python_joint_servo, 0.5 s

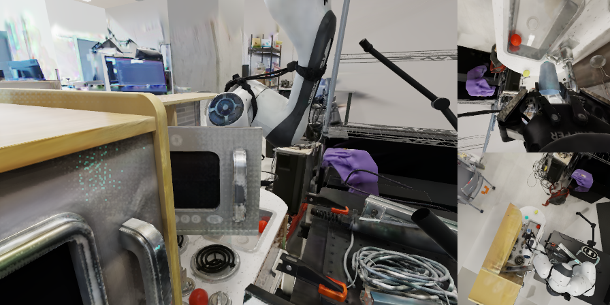R joints 21 42 -27 -118 -78 154 141, 602 -139 246, 29 -64 -71, 91 42 0, 48. Camera 283 470 537, 46 -84 -30, -88 -48 0
arm.servo_j([0.370, 0.726, -0.467, -2.051, -1.367, 2.689, 2.469])
arm.gripper.move(0.048)

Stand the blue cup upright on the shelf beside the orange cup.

arm.servo_j([0.459, 0.426, -0.564, -2.229, -1.896, 2.856, 2.515])
arm.gripper.move(0.008)
